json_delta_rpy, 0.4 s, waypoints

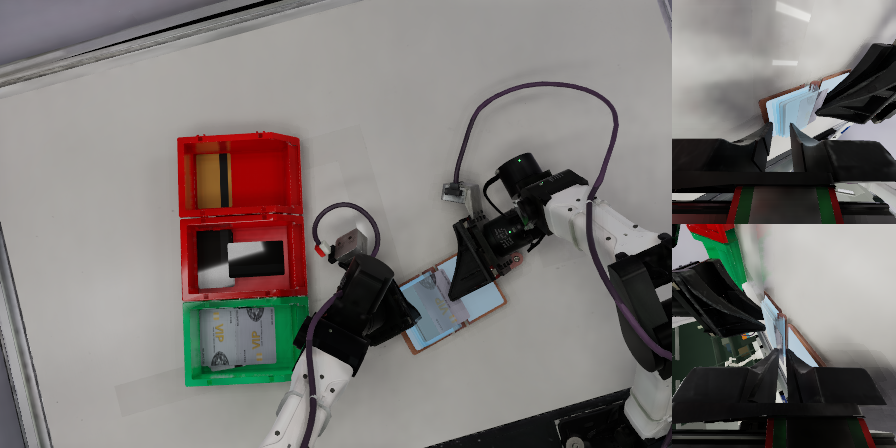R 266 -117 19, -22 86 -47, 8 -46 -88, 9. L 248 -30 22, 10 -50 -86, 20 -84 51, 28. Camera 294 66 1162, 10 -3 -99, -27 -96 0

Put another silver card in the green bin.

{"right": {"position": {"x": -1.0, "y": 2.4, "z": 2.3}, "rotation": {"roll": -0.2, "pitch": -0.9, "yaw": 0.3}, "grip": 0.10}, "left": {"position": {"x": 1.7, "y": 3.5, "z": -10.7}, "rotation": {"roll": 2.0, "pitch": -0.4, "yaw": 0.5}}}
